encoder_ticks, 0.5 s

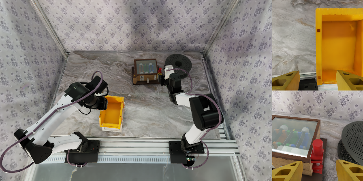R joints 14 97 40 38 0 0, 448 -189 138, 92 23 -33, 25 -97 0, 40. L joints -39 69 72 -81 -7 -31, 182 189 215, 23 -2 -97, -9 -100 0, 43. Camera -138 -15 952, 49 1 -87, 1 -100 0
2212,3153,2499,2484,2052,2043,40,1603,2830,2867,1126,1973,1697,43

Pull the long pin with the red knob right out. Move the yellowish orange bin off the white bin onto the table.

2212,3153,2499,2484,2052,2043,40,1597,2832,2829,1143,1979,1686,42
